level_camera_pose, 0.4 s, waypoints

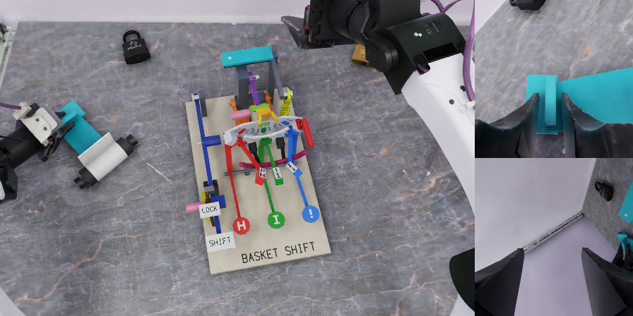R 80 528 511, -32 51 79, -4 83 -55, 60. L -357 821 470, 60 24 76, 65 40 -64, 22. Camera 868, -1 91 42, 100 1 0
R520632378468551579496583445060 L411705368560524576565540436022

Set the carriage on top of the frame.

L410705367560524576566540436000
